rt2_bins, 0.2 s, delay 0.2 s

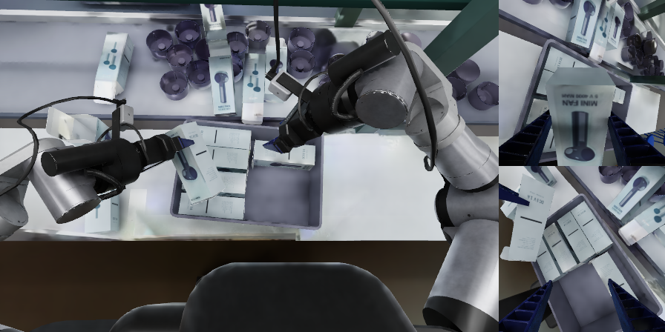R 399 -64 278, 9 54 -84, 80 -54 -27, 76. L 380 154 233, 47 -47 -75, 16 -79 60, 68. Camera 167 11 884, 25 -3 -97, 0 -100 3

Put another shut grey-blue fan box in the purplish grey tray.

0 128 128 128 127 128 128 68 133 110 130 114 119 135 95
